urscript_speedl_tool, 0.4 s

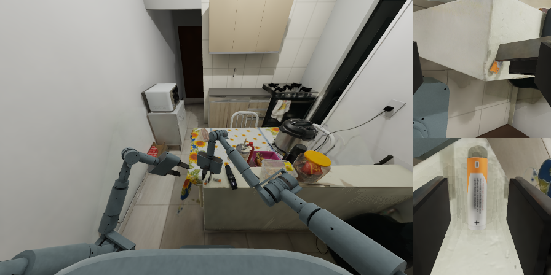R -5 663 427, -11 98 -18, -88 -1 48, 36. L -147 579 429, 62 74 26, 74 -66 12, 75. Base. Camera 694, -1 61 79, 100 1 0

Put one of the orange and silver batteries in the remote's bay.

speedl(in_tool([-0.019, -0.009, 0.018, 0.01, -0.02, 0.02]), a=5) # right
rq_move(155) # right
speedl(in_tool([-0.001, 0.001, 0.000, 0.00, 0.00, 0.00]), a=5) # left
rq_move(37) # left
set_base([0.000, 0.000, 0.000])
